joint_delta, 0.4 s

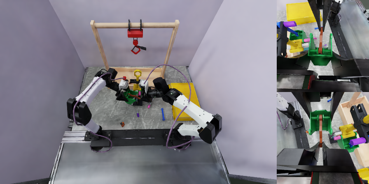R joints 40 70 62 -29 -30 -15, 205 -25 251, 20 83 -51, 96 -28 -8, 10. L joints -23 92 83 -72 65 76, 230 67 245, -26 -86 -43, -96 26 6, 70. Camera -184 0 968, 53 -1 -85, -1 -100 0

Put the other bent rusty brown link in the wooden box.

R507524560420524474490 L500500500500501500458
